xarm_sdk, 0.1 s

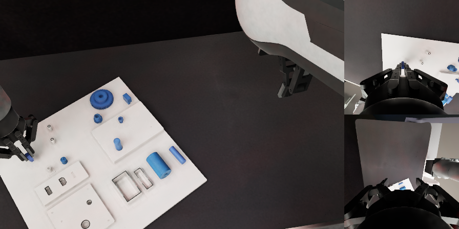R 339 -252 316, 2 -1 -100, -100 -3 -2, 85. L 417 261 51, -14 -10 -99, 53 -85 0, 9. Camera 1 -6 797, 51 -10 -85, -20 -98 0
right.set_servo_cartesian([339.3, -252.1, 315.6, -178.7, -0.7, -88.3])
right.set_gripper_position(850)
left.set_servo_cartesian([417.2, 261.4, 51.0, 179.7, 9.9, 32.1])
left.set_gripper_position(87)

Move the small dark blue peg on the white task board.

left.set_servo_cartesian([375.4, 244.3, 76.4, 175.5, 11.9, 28.4])
left.set_gripper_position(5)
